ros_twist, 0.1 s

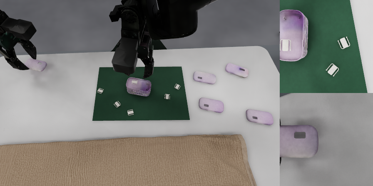R 287 -443 36, 0 0 -100, 96 -30 0, 47. L 392 -24 83, 4 0 -100, -24 -97 0, 48. Camera 715 -23 559, -47 1 -88, 4 100 -1

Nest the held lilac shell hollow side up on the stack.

right_twist: {linear: {x: 0.000, y: 0.000, z: 0.000}, angular: {x: 0.00, y: 0.00, z: 0.00}}
right_gripper: {position: 0.039}
left_twist: {linear: {x: -0.007, y: -0.005, z: -0.007}, angular: {x: -0.02, y: 0.03, z: -0.01}}
left_gripper: {position: 0.062}
